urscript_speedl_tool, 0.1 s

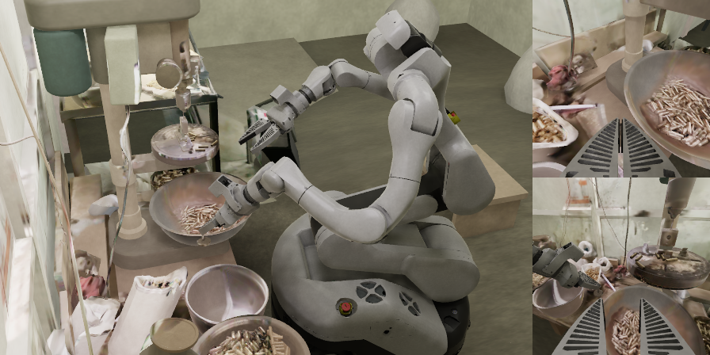R -56 1064 1741, -73 42 -53, -59 1 81, 59. L -193 1229 1513, -62 74 26, 44 5 90, 3. Camera 1433, 0 56 83, 100 0 0

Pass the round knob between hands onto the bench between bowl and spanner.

speedl(in_tool([-0.001, 0.077, -0.095, -0.25, -0.22, 0.09]), a=5) # right
rq_move(128) # right
speedl(in_tool([-0.128, -0.079, 0.217, 0.88, -0.59, 0.41]), a=5) # left
rq_move(255) # left
